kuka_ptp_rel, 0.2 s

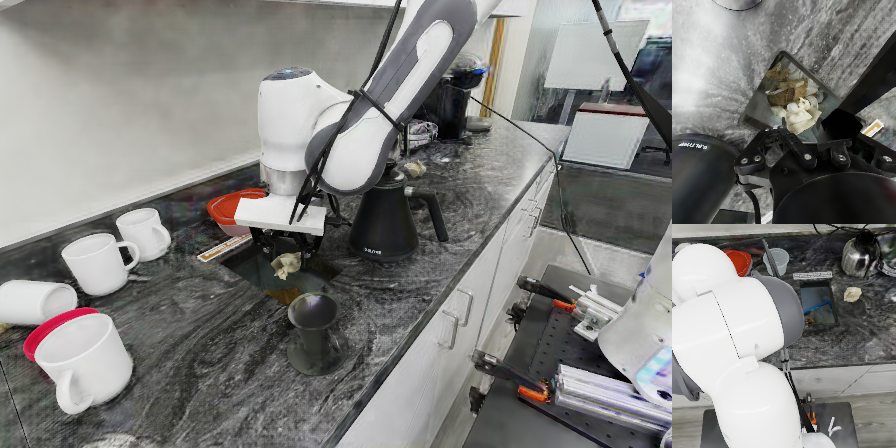R joints 10 23 14 -120 -19 151 92, 568 250 23, 17 0 -99, 80 59 14, 56. Camera 143 576 401, 58 -65 -50, -76 -65 -4

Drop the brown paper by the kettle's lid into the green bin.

PTP_REL {A1 -0.04, A2 -0.29, A3 0.08, A4 -0.02, A5 0.14, A6 -0.32, A7 -0.13}
GRIP(87.8)
